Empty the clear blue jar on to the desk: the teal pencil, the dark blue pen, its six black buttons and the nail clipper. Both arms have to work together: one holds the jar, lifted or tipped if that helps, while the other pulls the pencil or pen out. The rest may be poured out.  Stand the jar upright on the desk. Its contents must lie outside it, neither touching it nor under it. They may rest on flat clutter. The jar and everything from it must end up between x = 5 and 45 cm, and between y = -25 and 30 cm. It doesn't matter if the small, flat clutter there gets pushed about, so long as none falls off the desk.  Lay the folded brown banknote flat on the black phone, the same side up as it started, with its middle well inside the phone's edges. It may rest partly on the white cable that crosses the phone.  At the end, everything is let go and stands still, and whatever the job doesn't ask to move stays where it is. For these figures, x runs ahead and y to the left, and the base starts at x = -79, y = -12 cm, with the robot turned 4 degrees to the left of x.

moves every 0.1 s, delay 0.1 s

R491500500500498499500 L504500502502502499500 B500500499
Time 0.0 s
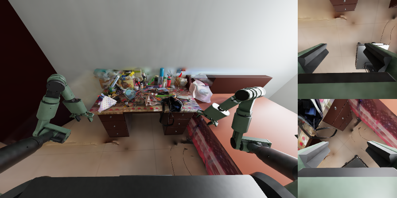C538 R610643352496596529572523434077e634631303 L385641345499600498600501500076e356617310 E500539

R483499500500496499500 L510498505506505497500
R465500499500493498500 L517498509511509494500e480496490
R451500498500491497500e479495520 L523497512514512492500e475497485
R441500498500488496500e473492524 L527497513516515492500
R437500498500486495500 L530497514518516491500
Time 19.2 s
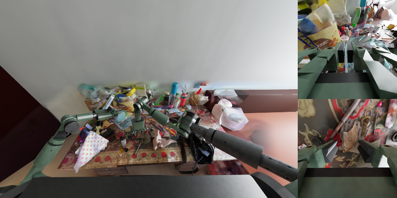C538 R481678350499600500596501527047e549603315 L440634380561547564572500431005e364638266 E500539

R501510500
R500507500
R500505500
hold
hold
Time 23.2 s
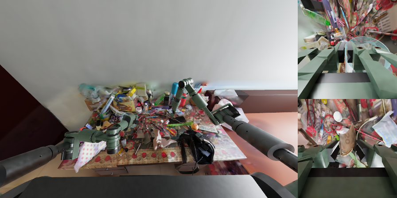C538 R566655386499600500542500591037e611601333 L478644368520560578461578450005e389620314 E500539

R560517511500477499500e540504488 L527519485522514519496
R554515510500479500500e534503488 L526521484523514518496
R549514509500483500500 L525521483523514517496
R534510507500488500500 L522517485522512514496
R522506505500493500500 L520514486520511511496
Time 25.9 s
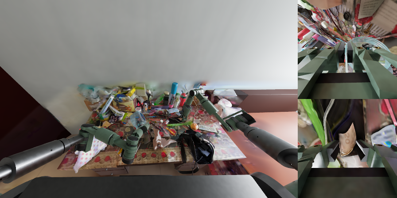C538 R592678394500600500504500600037e626607326 L496654360518567572415548476005e409612321 E500539

hold
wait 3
R500500500500500500514 L500501499499503502496
R500500500500500500514 L501501498498506504496
R500500500500500500512 L503503496497510507496
L503504496495514511496
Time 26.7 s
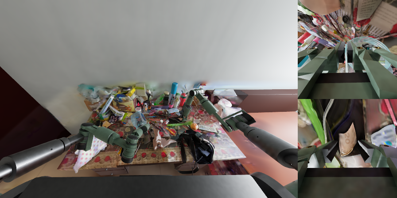C538 R592678394500600500504500600049e626607326 L497655359520570568411541483005e408609324 E500539

R500492500 L502505495495517513496
R500484500 L502504494496519514496
R504473500 L501506493497519515496
R508465500 L500506494498519516496
R509469500 L499507493499519516496e506475515
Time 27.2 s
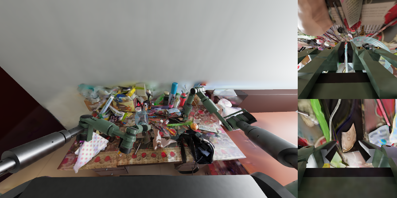C538 R594669393501600499503500600049e627605327 L498658355520581555402515514005e408599331 E500539

R509476500 L499507494500519515496
R506487501e500500500 L498506494501519516496
R502496501e496503498 L497506494502518516496
L496503494504519515496
L495501495505519515496
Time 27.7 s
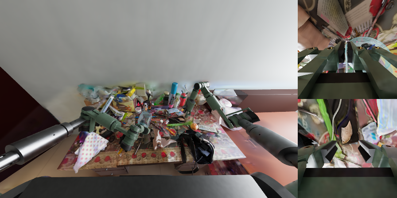C538 R596662394500600500504500600049e628602329 L496662352514585551413486548005e412589337 E500539

L494500496506519515496
L494499496507519514496
L493500497508519513496
L493501498509519513496
L494501499509517512496
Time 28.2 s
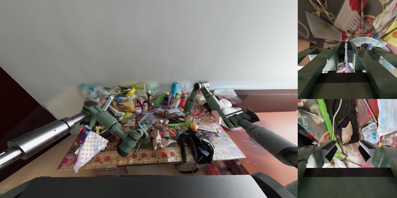C538 R596662394500600500504500600049e628602329 L492662350512581557443458571005e416582339 E500539

L494500499508516510496
Re496505498 L496500500506511506496
Re495505498 L498500500504507503496
L499500500502503502496
hold
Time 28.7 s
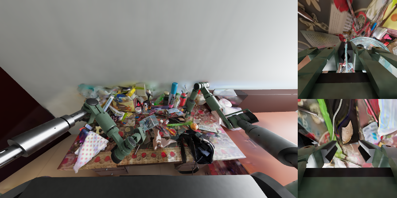C538 R596662394501600500503500600049e627603328 L491663349514577562462446575005e418579340 E500539

hold
hold
hold
R495497496501501503500 L501500500499497498496
R490494493501502505500 L502500501498495495496
R484490488501503509500 L504499501495490491496
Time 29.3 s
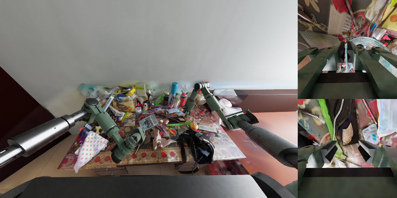C538 R594661392497600501504499600049e628605326 L491662350514577562458448574005e417580339 E500539

R479486484502503512500 L506499501493486487496
R475483480503504514500 L507500503493483484496
R471481477503505516500 L507501504494481483496
R468480475503506517500 L506501504495481482496
R467479474503506518500 L506501505496482481496
